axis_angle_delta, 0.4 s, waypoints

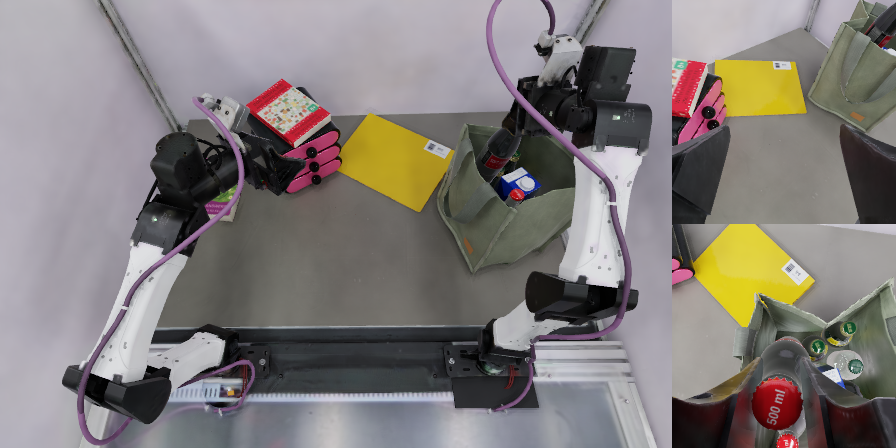R 378 -312 389, 80 22 -57, 22 -97 -7, 31. L 295 131 407, 72 -69 -9, -67 -72 20, 86. Camera -172 13 959, 49 3 -87, 0 -100 -4

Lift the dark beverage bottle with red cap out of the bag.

right position: 0.7 0.1 5.3; rotation: 0.07 -0.99 0.08 8.8; gripper: 0.0
left position: -0.2 -1.3 -0.5; rotation: 0.18 -0.28 -0.94 4.2
